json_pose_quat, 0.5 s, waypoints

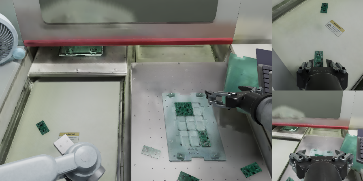R 538 -201 359, 81 14 -57, 16 -99 -3, 101. L 431 259 33, 26 27 -93, 72 -69 0, 43. Camera 115 50 857, 65 -1 -76, -2 -100 0
{"right": {"position": [0.538, -0.201, 0.359], "rotation": [0.049, -0.885, -0.063, -0.459], "gripper": 0.101}, "left": {"position": [0.431, 0.259, 0.033], "rotation": [0.074, -0.903, -0.385, -0.176], "gripper": 0.043}}

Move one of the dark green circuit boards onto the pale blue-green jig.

{"left": {"position": [0.437, 0.271, 0.024], "rotation": [0.073, -0.905, -0.380, -0.177]}}
